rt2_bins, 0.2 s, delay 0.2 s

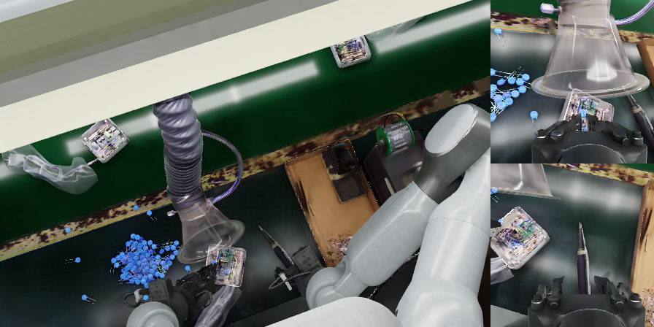R 217 -134 61, 33 11 -94, 28 -96 -1, 48. L 269 31 58, 37 -47 -80, -20 -88 43, 10. Camera 126 2 1327, 27 -10 -96, -34 -94 0

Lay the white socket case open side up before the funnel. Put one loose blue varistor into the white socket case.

0 129 128 128 128 128 128 117 128 128 129 128 128 128 242
